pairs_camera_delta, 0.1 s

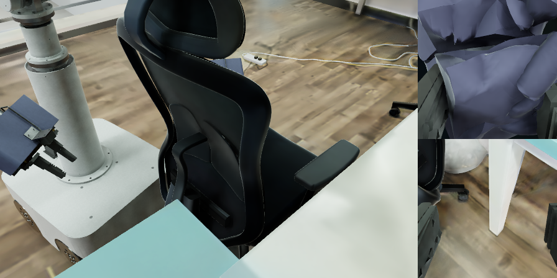R -301 54 681, 70 61 37, -15 63 -76, 41. L 57 -131 1116, 12 95 -30, -99 10 -8, 28. Camera 1353, 0 -77 -64

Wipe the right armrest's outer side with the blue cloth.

R: position x=+0 y=+0 z=+0 grip=+1 | L: position x=-19 y=+4 z=+6 rotation rx=+1.0 ry=+5.8 rz=+5.5 grip=-28
